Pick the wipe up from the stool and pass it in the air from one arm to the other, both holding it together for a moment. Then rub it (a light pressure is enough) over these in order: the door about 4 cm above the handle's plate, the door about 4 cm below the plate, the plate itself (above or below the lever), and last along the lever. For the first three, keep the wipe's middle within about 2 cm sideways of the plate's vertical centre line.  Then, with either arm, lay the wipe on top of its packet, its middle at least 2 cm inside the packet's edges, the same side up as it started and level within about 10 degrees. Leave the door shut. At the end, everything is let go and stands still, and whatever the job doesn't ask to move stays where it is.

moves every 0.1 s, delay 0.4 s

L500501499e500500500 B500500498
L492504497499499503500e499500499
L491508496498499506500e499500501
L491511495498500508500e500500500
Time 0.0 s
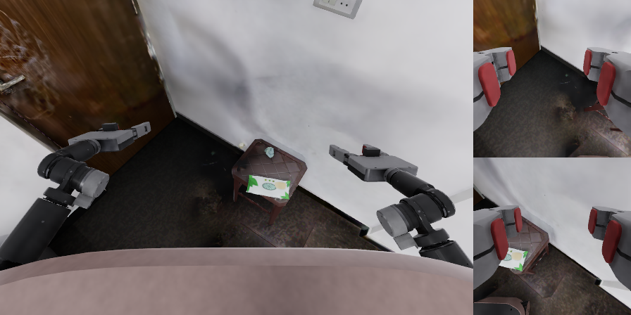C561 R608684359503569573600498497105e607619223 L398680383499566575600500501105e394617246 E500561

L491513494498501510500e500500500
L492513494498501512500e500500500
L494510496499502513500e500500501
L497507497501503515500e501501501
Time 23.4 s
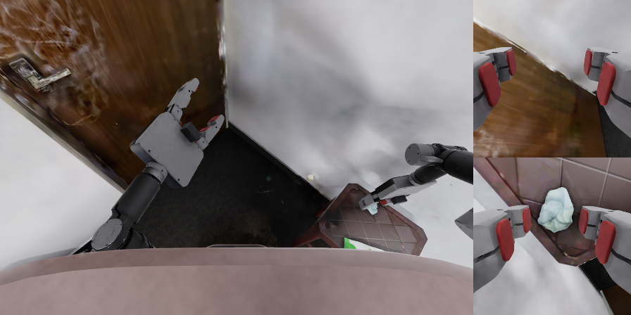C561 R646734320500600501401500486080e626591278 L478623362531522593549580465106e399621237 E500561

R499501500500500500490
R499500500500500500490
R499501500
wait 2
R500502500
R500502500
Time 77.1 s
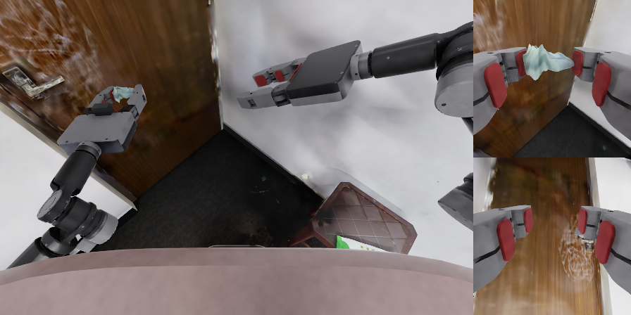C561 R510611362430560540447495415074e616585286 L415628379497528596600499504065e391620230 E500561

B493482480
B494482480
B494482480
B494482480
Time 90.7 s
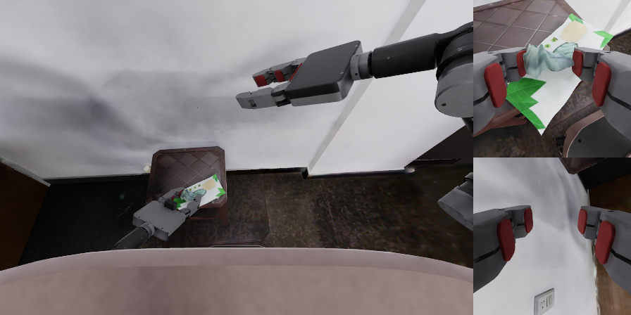C561 R510611362430560540447495415074e616585286 L451732331533566567590500457065e417617223 E500561

hold
hold
L500499500500500500520
L500498500500500500520
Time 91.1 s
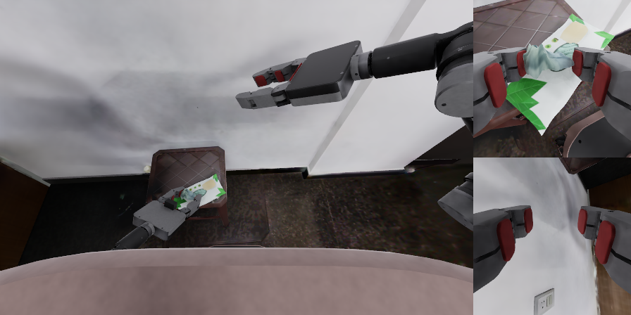C561 R510611362430560540447495415074e616585286 L450732331533566567590500457065e417617224 E500561

L500499500500500500507
hold
L498493496
L497486492
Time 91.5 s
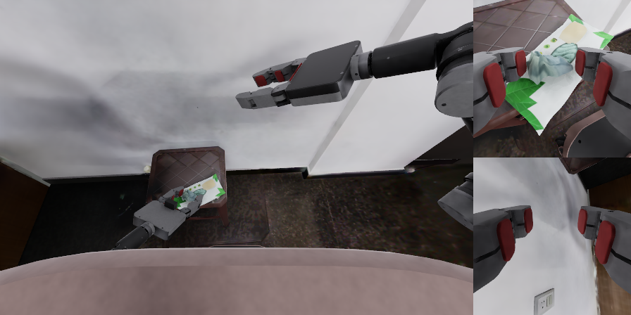C561 R510611362430560540447495415074e616585286 L451732332533566567590500457079e417617223 E500561

L494472483
L491459477
L493455473
L493455474
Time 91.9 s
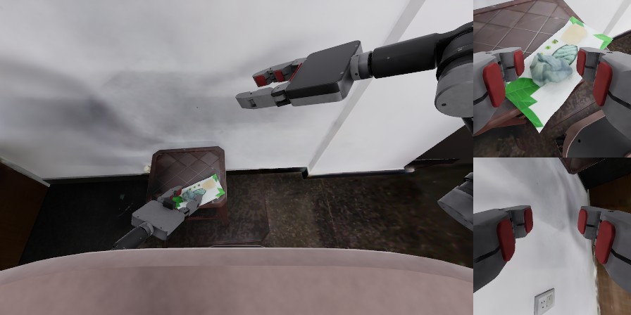C561 R510611362430560540447495415074e616585286 L450730331532566568591499458082e415617219 E500561

L497474484
L501494494
hold
hold
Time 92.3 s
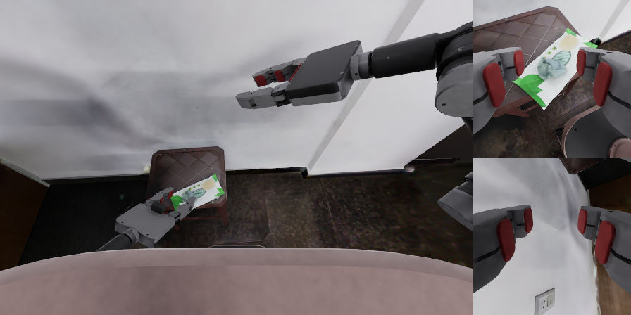C561 R510611362430560540447495415074e616585286 L445713322531567568591500458082e402615203 E500561

hold
hold
hold
hold
